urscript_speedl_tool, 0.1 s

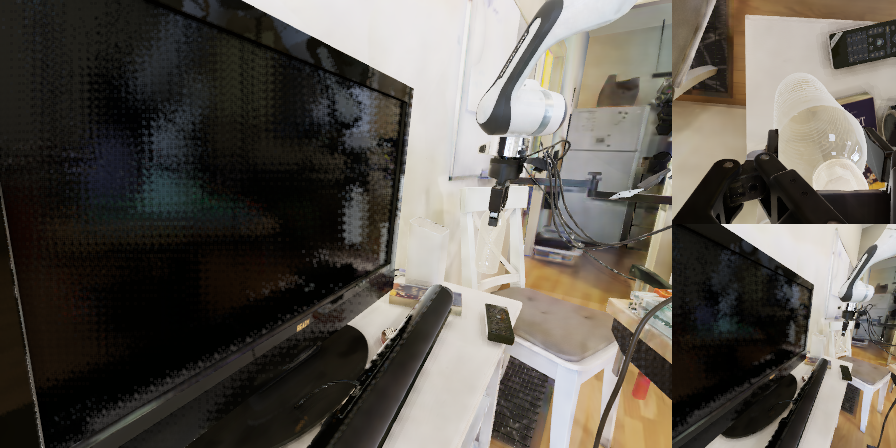R 431 172 861, -2 100 3, -55 2 -84, 63. Camera 410, 1 22 98, 100 -4 0

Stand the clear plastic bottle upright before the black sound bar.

speedl(in_tool([-0.002, -0.005, 0.006, 0.00, 0.00, 0.00]), a=5)
rq_move(186)
